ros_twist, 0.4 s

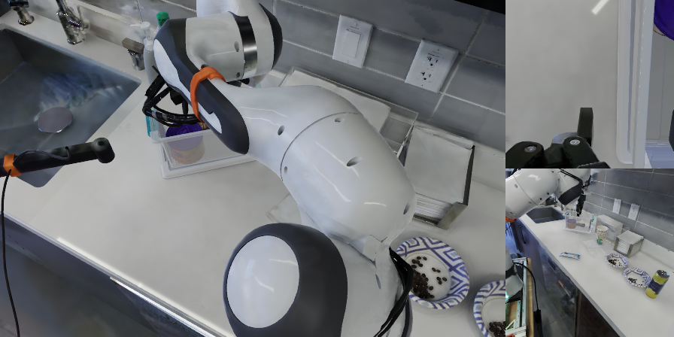R 517 485 172, -7 4 -100, 54 84 0, 50. Camera 156 31 851, 40 40 -83, 71 -71 0

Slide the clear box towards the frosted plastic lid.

twist: {linear: {x: 0.001, y: 0.000, z: -0.040}, angular: {x: 0.00, y: -0.01, z: 0.00}}
gripper: {position: 0.050}
